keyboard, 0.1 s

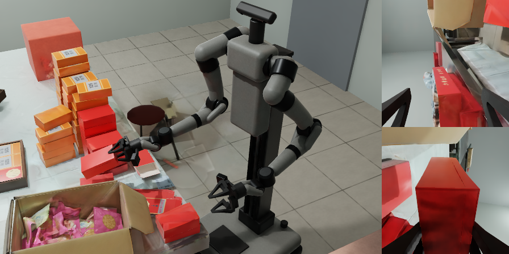R -341 1172 1495, -92 28 -27, -27 -96 -9, 42. L 82 1161 1190, -89 17 -42, 15 99 7, 78. Base. Camera 1369, 0 56 83, 100 0 0

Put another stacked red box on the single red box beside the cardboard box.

R> a4 f11 s3 x42 L> x1
